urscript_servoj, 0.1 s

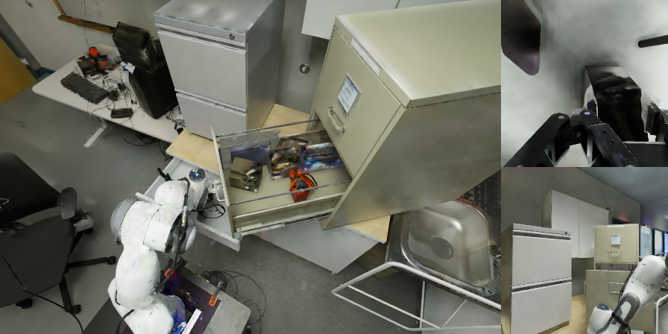R joints -12 22 27 -137 -5 167 37, 526 187 -72, 17 19 -97, 32 92 24, 39. Camera 102 -346 1116, 49 28 -82, 50 -87 0
servoj([-0.2092, 0.3762, 0.4789, -2.3848, -0.0801, 2.9225, 0.6484])
rq_move(132)

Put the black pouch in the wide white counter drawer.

servoj([-0.2102, 0.3713, 0.4830, -2.3895, -0.0770, 2.9225, 0.6493])
rq_move(39)
